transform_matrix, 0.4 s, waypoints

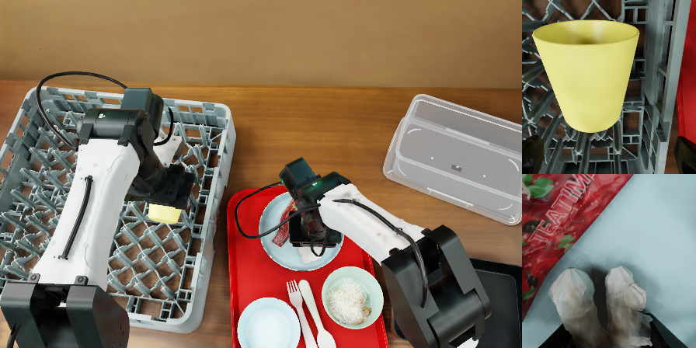R 341 -47 21, 0 1 -100, 0 -100 -1, 39. L 362 238 191, 4 -2 -100, -14 -99 2, 83. Camera 65 38 891, 45 3 -89, 2 -100 -2
right matrix: 1.000 -0.004 0.000 0.341 -0.004 -1.000 0.009 -0.047 0.000 -0.009 -1.000 0.021; gripper: 0.039
left matrix: 0.989 -0.144 0.037 0.362 -0.143 -0.989 -0.021 0.238 0.039 0.016 -0.999 0.191; gripper: 0.083

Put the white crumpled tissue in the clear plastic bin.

right matrix: 1.000 -0.002 -0.010 0.338 -0.003 -1.000 -0.024 -0.059 -0.009 0.024 -1.000 0.068; gripper: 0.032
left matrix: 0.813 -0.579 0.058 0.261 -0.551 -0.799 -0.243 0.140 0.187 0.165 -0.968 0.202; gripper: 0.065
